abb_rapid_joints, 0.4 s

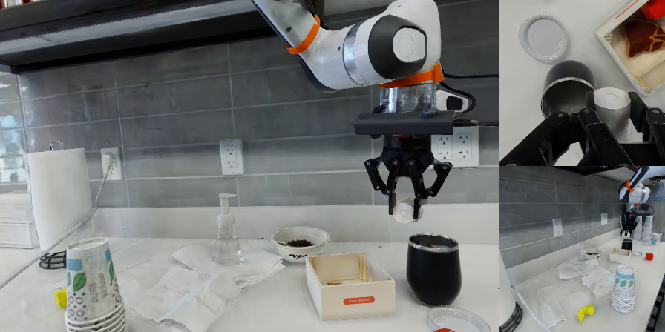R joints -16 23 -14 -103 11 126 -23, 576 -304 179, 4 4 -100, 22 97 5, 33. Camera -24 -301 334, 89 45 -10, 44 -89 -7
MoveAbsJ [-16.3,23.3,-14.1,-102.7,10.7,126.3,-22.9], vmax, fine, tool0;
g_MoveTo 32.9;

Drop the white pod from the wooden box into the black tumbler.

MoveAbsJ [-17.1,28.1,-15.0,-95.5,8.2,123.3,-24.9], vmax, fine, tool0;
g_MoveTo 0.0;
